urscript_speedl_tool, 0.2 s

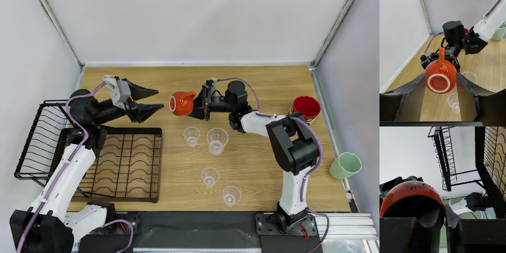R -35 746 506, -100 2 7, 1 98 -20, 6. L -110 611 456, 93 -9 36, 37 17 -91, 44. Camera 969, -2 86 51, 100 2 0

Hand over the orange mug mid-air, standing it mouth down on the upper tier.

speedl(in_tool([0.003, 0.006, 0.000, 0.00, 0.01, 0.00]), a=5) # right
rq_move(255) # right
speedl(in_tool([0.000, 0.000, 0.000, 0.00, 0.00, 0.00]), a=5) # left
rq_move(127) # left
